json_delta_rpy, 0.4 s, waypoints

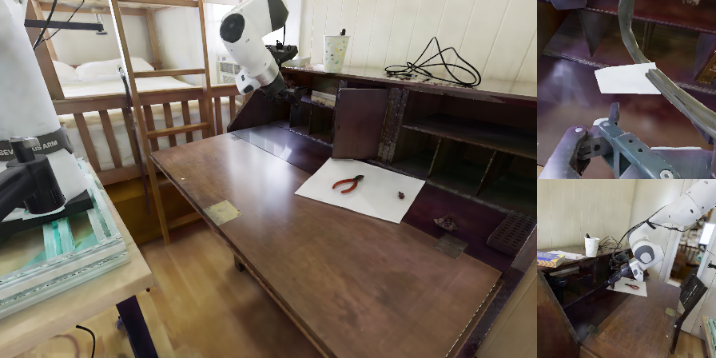R 680 -25 155, 73 18 -65, 23 -97 -1, 75. Camera 41 -679 354, 57 67 -47, 76 -65 0

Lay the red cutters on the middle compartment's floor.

{"arm": {"position": {"x": -69.8, "y": -148.8, "z": -25.2}, "rotation": {"roll": -0.4, "pitch": -1.8, "yaw": -5.5}}}
